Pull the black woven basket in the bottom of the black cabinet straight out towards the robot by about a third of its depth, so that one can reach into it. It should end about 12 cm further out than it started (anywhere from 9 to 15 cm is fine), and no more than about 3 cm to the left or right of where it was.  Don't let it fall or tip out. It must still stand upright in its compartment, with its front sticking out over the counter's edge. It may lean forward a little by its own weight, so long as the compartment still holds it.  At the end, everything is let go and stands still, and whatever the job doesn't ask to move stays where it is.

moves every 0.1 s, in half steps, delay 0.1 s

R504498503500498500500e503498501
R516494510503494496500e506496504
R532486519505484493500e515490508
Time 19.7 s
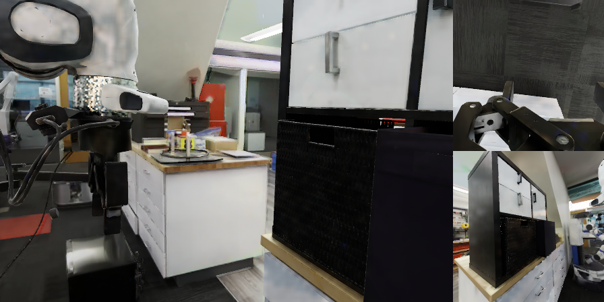C508 R454549362498600495447503585088e352461307

R558476533507474487500e525484514
R580464547510464484500e538478521
R600454559511456478500e550472528
R616446569510448475500e560466534
R631440576510442470500e569464539
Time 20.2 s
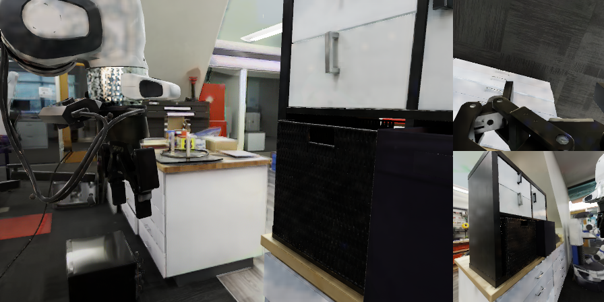C508 R467543369511599502431506572088e356458309

R643432582508438467500e578464543
R653426588506434463500e585464548
R658422590502432461500e591466550
R664418591500430455500e594470553
R666416590496430453500e597474554
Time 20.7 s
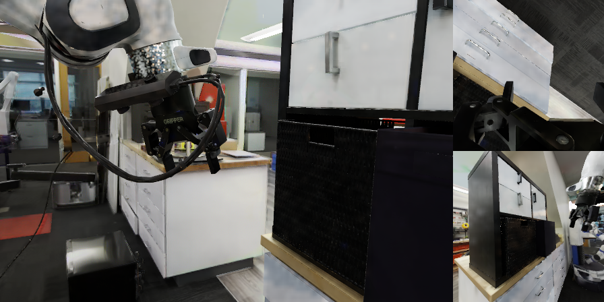C508 R489531383530594513413522544088e366454315

R664414587492432450500e597478554
R661414582490434449500e596484552
R656414577487438448500e594488551
R648416570486444446500e591492550
R638420567484448447500e586496546
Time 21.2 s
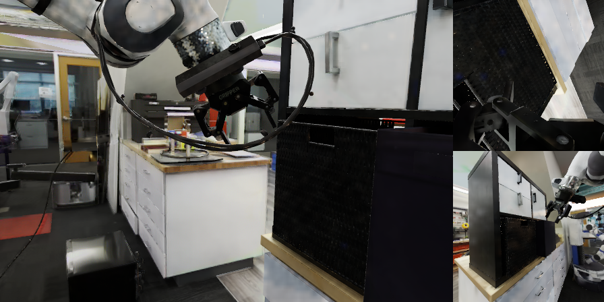C508 R518514399553580527416555502088e382450324

R627424559483454450500e581500544
R613430550483460455500e574502539
R599436544485466458500e565504534
R584444536486472464500e556506530
R566456529490478471500e544506525
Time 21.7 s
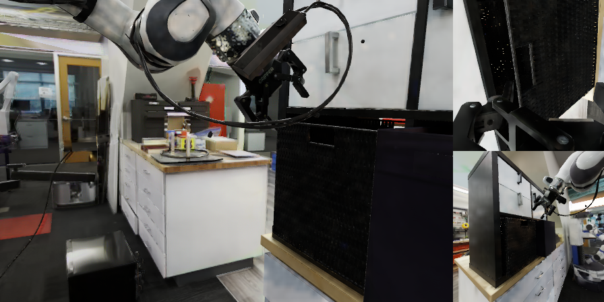C508 R535504407565568534435573479088e393450329

R549466520492486480500e531504518
R532476510495492487500e522504511
R521482505498496492500
R514484502499496494500
R513484500
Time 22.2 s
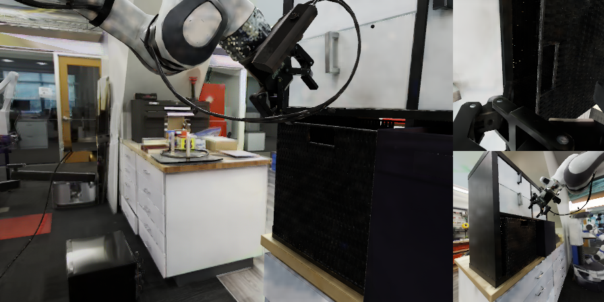C508 R541501410569563536444578471088e398451332

R512486501
R512490501
R508494503
R505498502
hold
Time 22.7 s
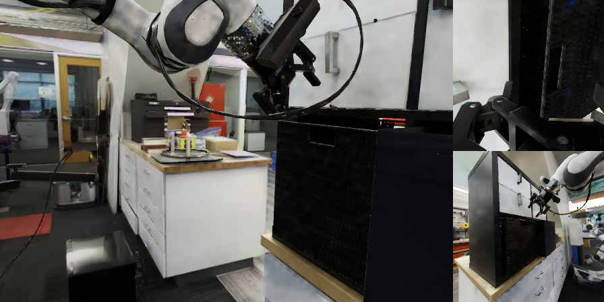C508 R542499410569562537446579470088e398451332

hold
hold
hold
hold
R506516517500502500460
R516534532500502500460
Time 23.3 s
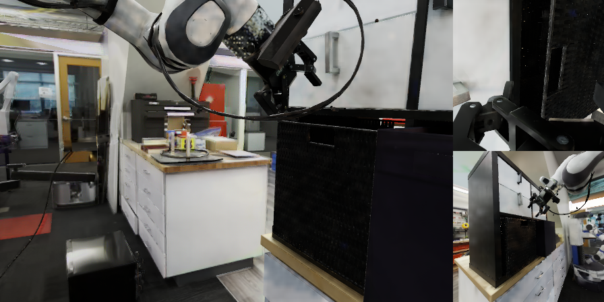C508 R543499410569562537446579471085e399451333

R516532532500502500460
R528538533500504500460
R534534527500504500466
R537530524500504500475
R535526520500504500486
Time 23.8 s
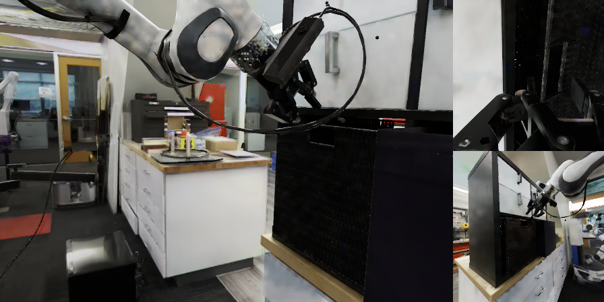C508 R547506415569562537446579470035e404452336

R526516516502504499495
R522512511
R518510509
R517510507
R517510507
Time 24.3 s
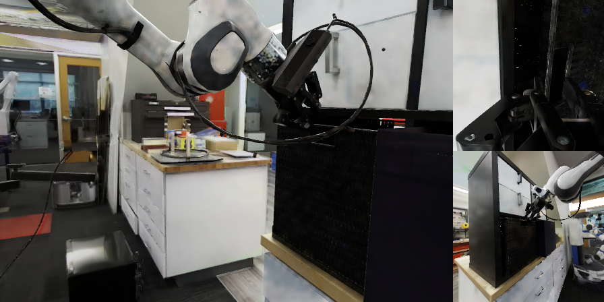C508 R551509418570562537446579471030e409454338

R518510509
R520510508500506500500
R516508505
R513506503
R508502498
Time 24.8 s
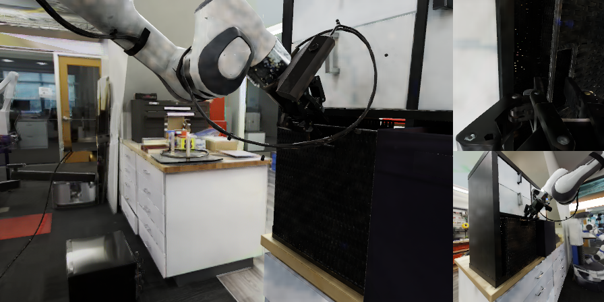C508 R553511419570562536445579471030e412455340

R505500497
R503498496
R503498496
hold
hold
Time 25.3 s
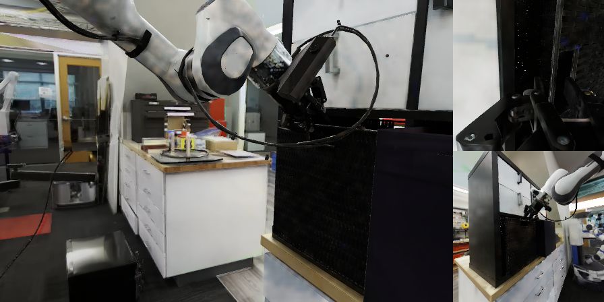C508 R554511419570562536445579472030e412455340

hold
hold
R499500503500498500470
R499500503500498500470
R499500503500498500474
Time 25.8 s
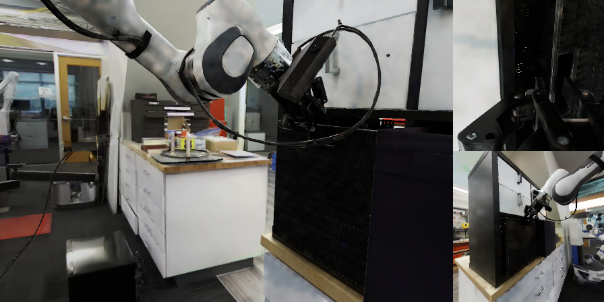C508 R554511419571561535445579472016e412455340

R499500503500498500484
R499502503501498502491
R498502501500498500491
R498502501500498500491
hold
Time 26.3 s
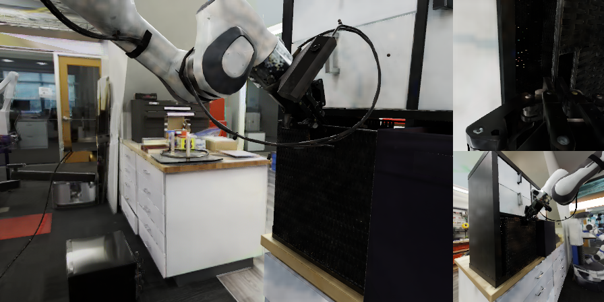C508 R554511419571561536445579472009e412455340

hold
hold
hold
R478502491
R460502483
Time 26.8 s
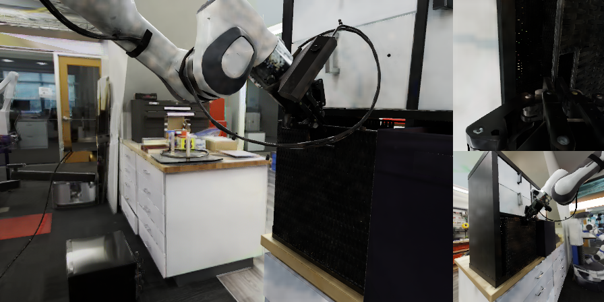C508 R554511419570561536445579472009e412455339

R433502469
R408502457
R398502451
R395502448
R402502449
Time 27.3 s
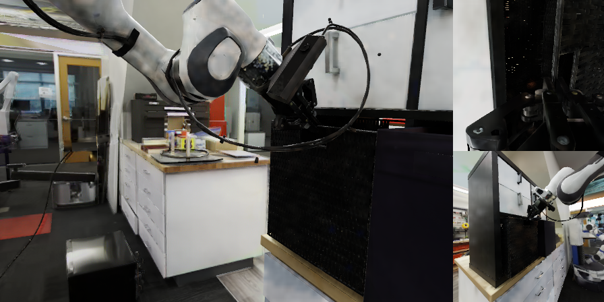C508 R547511416571560537446580472009e407453337

R411500454
R423500459
R434500464
R443500468
R449498470
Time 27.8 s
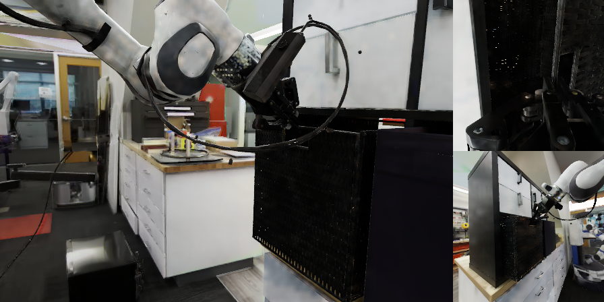C508 R537511411570561537446579472009e398451332

R454498472
R455498474
R455496474
R460496475
R466494477
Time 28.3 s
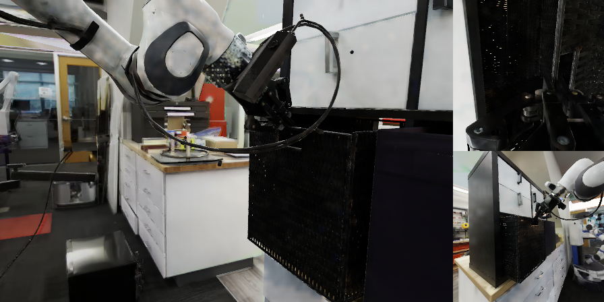C508 R533512409570561537446579472009e394450330

R470494482
R475494481
R476494483
R478494484
R479494486
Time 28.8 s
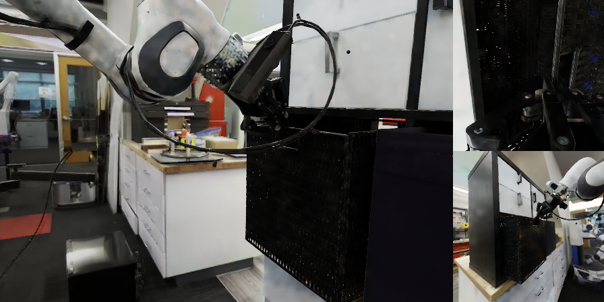C508 R531512408570561537446579472009e392450329

R485492488
R491492491
R499492494
R505494497
R509494500
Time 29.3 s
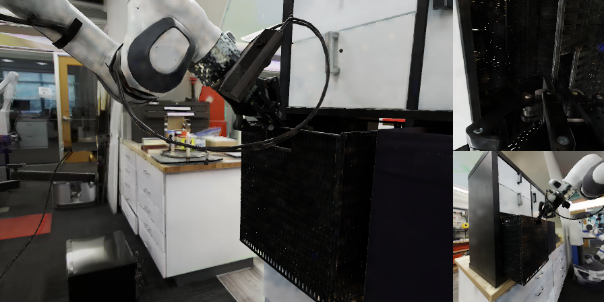C508 R528512407570562536445579472009e389450328

R510494502
R510494502
R510494502
R508494503
R507496505
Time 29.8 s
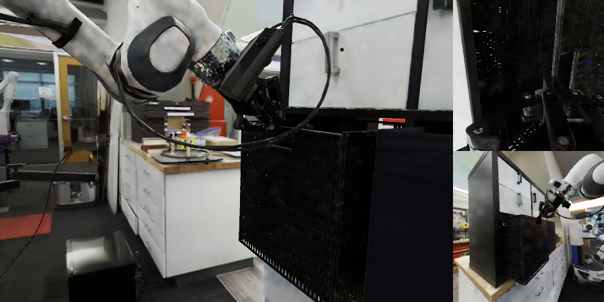C508 R529511406570562536445579472009e389450328

R505498506
R505498506
R505498506
R505498506500500500525
R504498507500500500525
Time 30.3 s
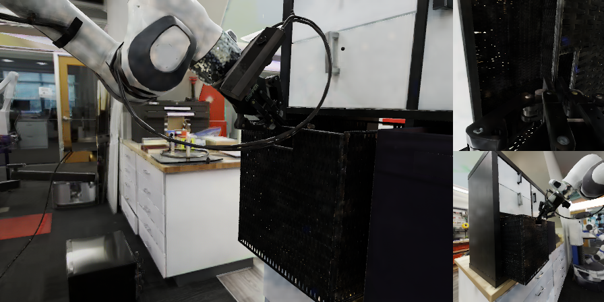C508 R529511406570561536445579472010e389450328

R503498505500500500524
R500510504499500503514
R496518502500500504505
R496522502
R496520500
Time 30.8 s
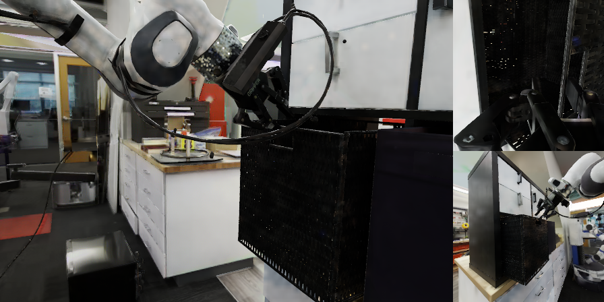C508 R530509407571561536446580472034e390450328

R494514501
R494508501
R493504499
R495500498
R496500497
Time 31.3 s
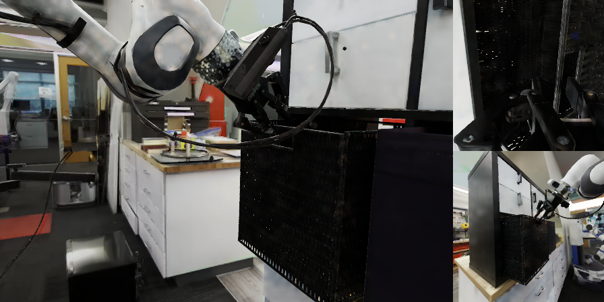C508 R530511407570562536445579472034e390450328

R471478483
R447456471
R424436461
R407424451
R423444459
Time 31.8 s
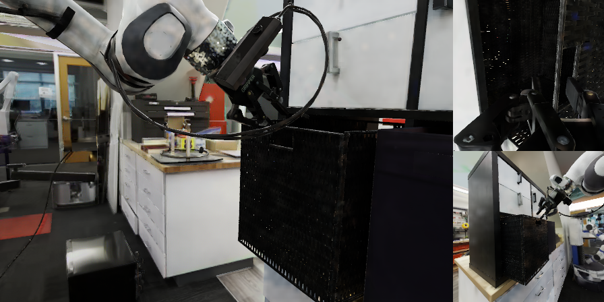C508 R524504404570562536444578474034e384450324

R445468467
R469492480
R486506489
R495508494
R496504497
